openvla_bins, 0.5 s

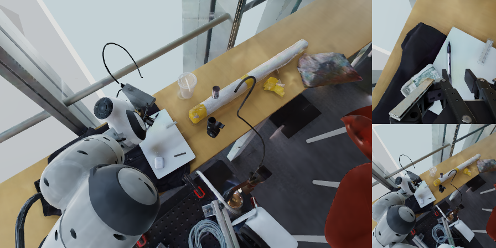R -177 -27 962, 21 5 98, 86 46 -21, 32. Camera 967, 0 -42 -91

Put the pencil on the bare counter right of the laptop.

138 128 160 127 126 125 92
